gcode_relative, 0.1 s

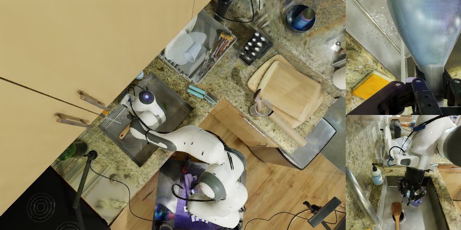R 419 494 316, -18 36 -92, -93 -37 4, 23. Camera 299 228 1504, 13 2 -99, 12 -99 -1

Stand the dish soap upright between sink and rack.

G91 G1 X3.2 Y-4.8 Z7.2 A0.9 B-1.2 C-3.7 S0.1
